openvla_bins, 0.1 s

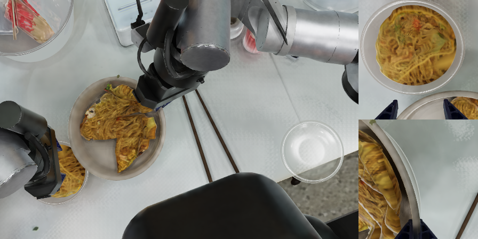R -40 -24 955, -32 34 89, 80 -41 44, 7. L -217 77 938, 5 16 99, -18 -97 17, 45. Camera 1063, 0 -18 -98

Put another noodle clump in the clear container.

128 128 128 128 128 128 0 136 121 126 130 133 116 97
